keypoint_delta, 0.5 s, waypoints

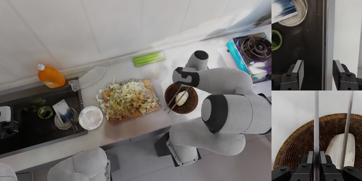R 315 1049 474, -3 100 -3, 80 0 -60, 6. L -595 852 155, 0 100 0, 28 0 -96, 36. Camera 1372, 0 93 38, 100 0 0

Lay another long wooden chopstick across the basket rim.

R486515482511501504499501509 L500500500502500495499500504
